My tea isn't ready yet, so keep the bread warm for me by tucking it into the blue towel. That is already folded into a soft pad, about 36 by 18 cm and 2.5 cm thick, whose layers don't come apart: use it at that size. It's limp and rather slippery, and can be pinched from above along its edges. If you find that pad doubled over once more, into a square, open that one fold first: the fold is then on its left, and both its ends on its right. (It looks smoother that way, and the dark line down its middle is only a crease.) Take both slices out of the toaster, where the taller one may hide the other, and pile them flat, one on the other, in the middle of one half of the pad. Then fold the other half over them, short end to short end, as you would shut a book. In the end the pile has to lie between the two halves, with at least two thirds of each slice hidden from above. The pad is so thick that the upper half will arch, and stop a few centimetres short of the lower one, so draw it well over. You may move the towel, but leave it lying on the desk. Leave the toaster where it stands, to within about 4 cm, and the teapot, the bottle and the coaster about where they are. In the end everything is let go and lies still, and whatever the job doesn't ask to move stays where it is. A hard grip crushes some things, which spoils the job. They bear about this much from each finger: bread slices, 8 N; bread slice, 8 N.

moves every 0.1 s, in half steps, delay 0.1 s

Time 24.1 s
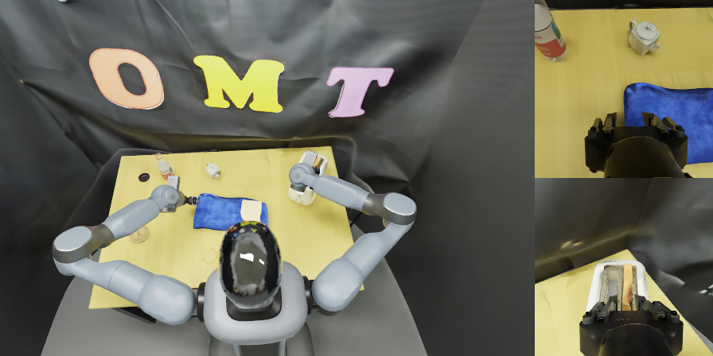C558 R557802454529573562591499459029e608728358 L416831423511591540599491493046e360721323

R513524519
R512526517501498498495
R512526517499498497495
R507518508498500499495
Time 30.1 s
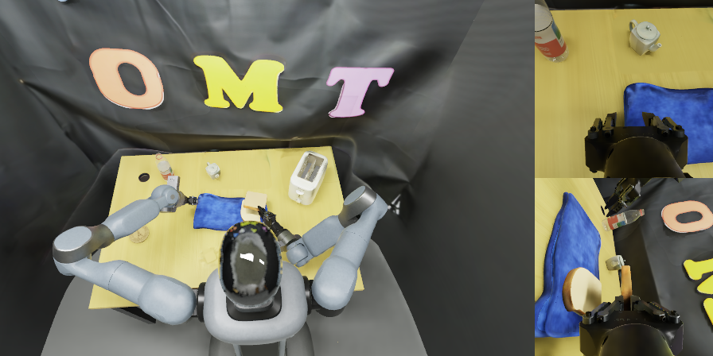C558 R487820412439517578507404527011e588738372 L416831423511591540599491493046e360721323

R490550493509490491500
R495540497505496494500e495534496
R496532498e502532492
R501522503
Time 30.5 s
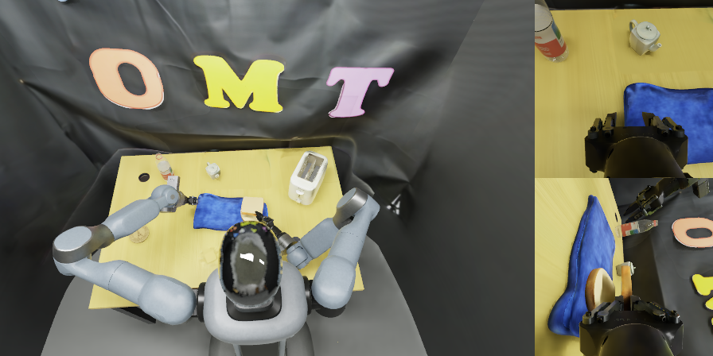C558 R486829411437517575502403524011e585743373 L416831423511591540599491493046e360721323

R501514503
R497504501
R496500500
R496498500
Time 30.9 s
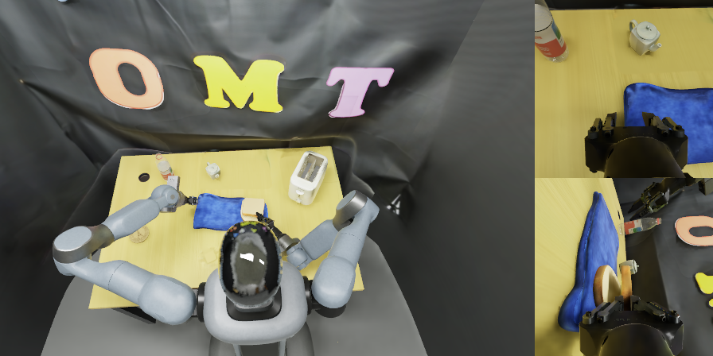C558 R487831411437517576501403524011e585745372 L416831423511591540599491493046e360721323

R496498500
hold
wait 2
R500500500502498501504
hold
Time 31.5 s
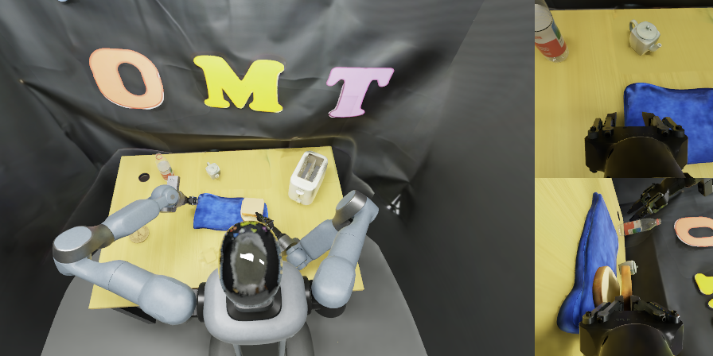C558 R486830411436516575502403523012e584746372 L416831423511591540599491493046e360721323

R503502499500500500516
R501502498500500500515
R500502478500500500512
R497500456500500500505
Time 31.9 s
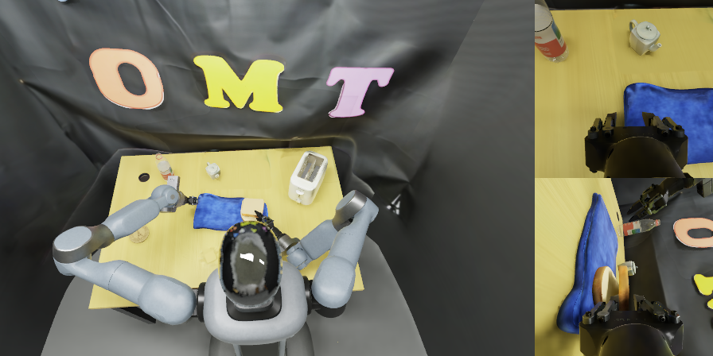C558 R486830410436516576502402522028e585747371 L416831423511591540599491493046e360721323

R498500439e523526480
R504500437e530528475
R535486450
R561470461
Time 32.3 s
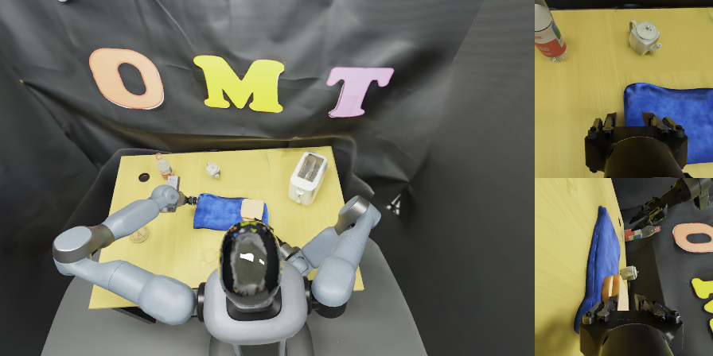C558 R487829399436516575502403522029e591748367 L416831423511591540599491493046e360721323

R585460470
R589456472e594444443
R593454474e599440428
R596454475
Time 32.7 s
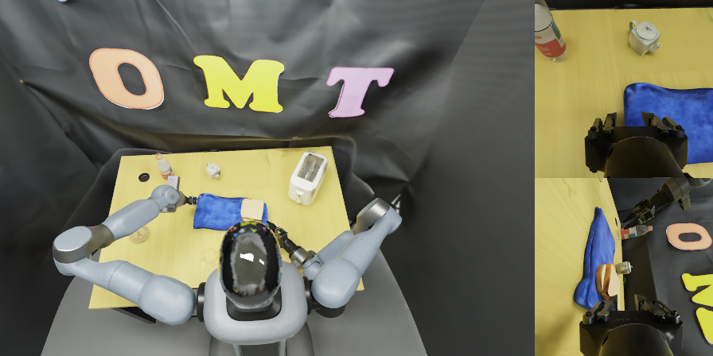C558 R505821393436516575502402522029e604739359 L416831423511591540599491493046e360721323

R581460479
R566466483
R546476487e547464438
R536482491e541474442
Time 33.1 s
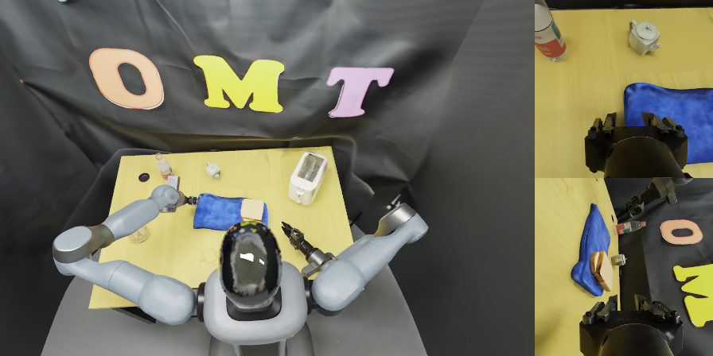C558 R519814389436516575501403522029e616729349 L416831423511591540599491493046e360721323

R521490497
R506494501
hold
hold
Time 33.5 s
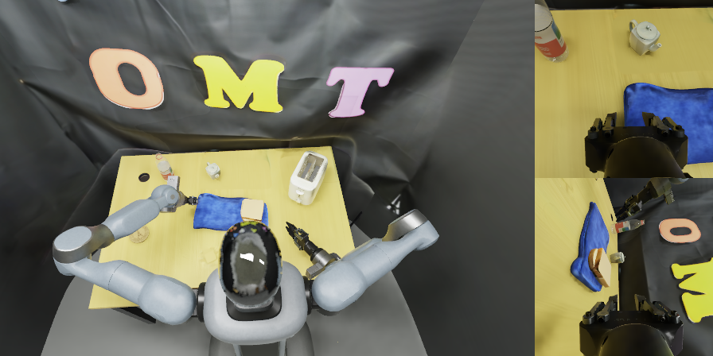C558 R521813389436516575502403522029e619727343 L416831423511591540599491493046e360722324

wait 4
L503534493
L507570486500496500500
L505578480
L500560487498496499500
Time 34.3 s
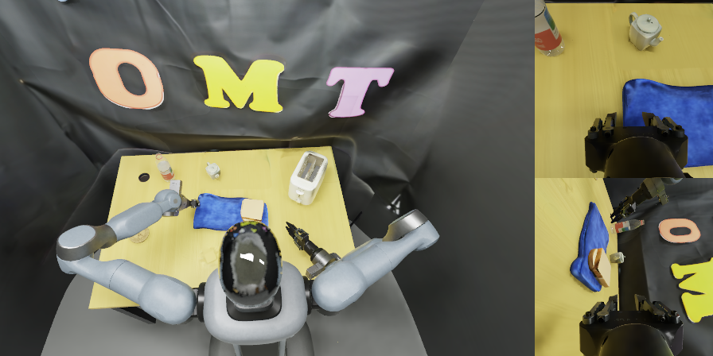C558 R521813389436516575502403522029e620727343 L418841421511591541599491494046e361724326

L498538499
L497534496
L496520498
L496514498
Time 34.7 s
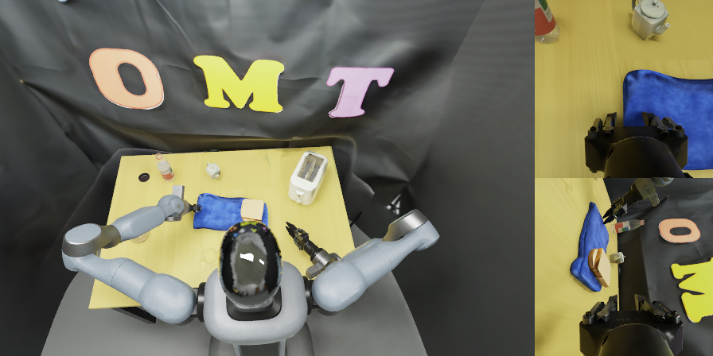C558 R521813389436516575502403522029e620727343 L418846421511591541599490495046e362726328

L496508500499500502460
L496506498499500502460
L495504497499500502464
L495504497500500500484
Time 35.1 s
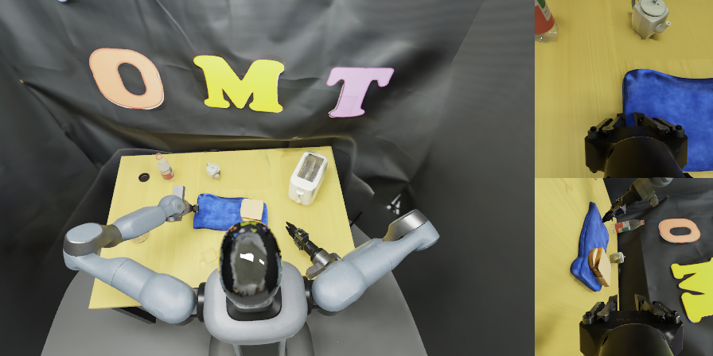C558 R521813389436516575502403522029e620727343 L418847421510591541599491495009e362726328

L495504497500500500492
L495504497500498500492
L496502498500498500492
hold
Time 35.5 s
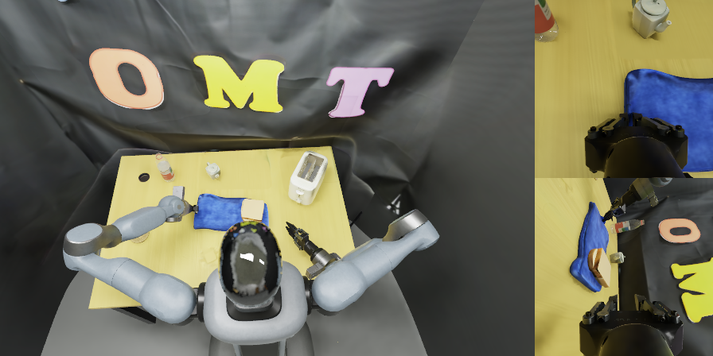C558 R521813389436516575502403522029e620727343 L418847421510591541599491495009e362727328

hold
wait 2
L504480500
L507458499
L521420503
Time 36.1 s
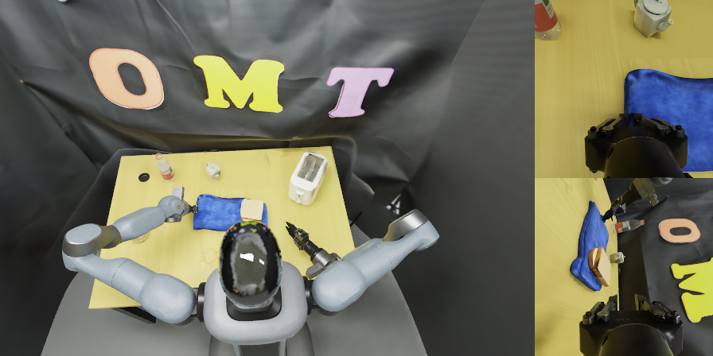C558 R521813389436516575502403522029e620727343 L417845420510591540600491496009e362725327

L531396506
L546390506504502502492
L554396504
L570402503501504503492
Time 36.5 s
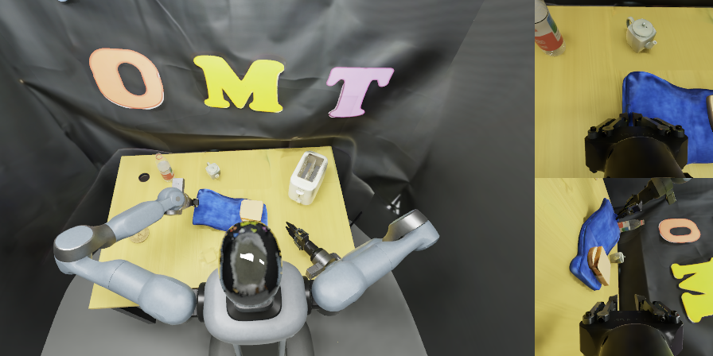C558 R521813389436516575502403522029e620727343 L423826420508591540600492497009e361720325

L577408502
L589420500503504504492
L591430500503504504492
L603442498503504504492
